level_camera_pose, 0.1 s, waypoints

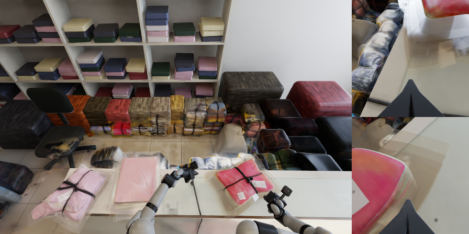R 562 1110 434, 28 66 70, 74 32 -60, 0. L 118 1093 564, 80 55 23, 26 3 -97, 0. Camera 1212, -1 71 71, 100 2 0
R640778359528566570574532440000 L529773391580555523526503403000

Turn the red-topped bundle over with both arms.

R640781358529566569573532439000 L532774392581553526530500405000
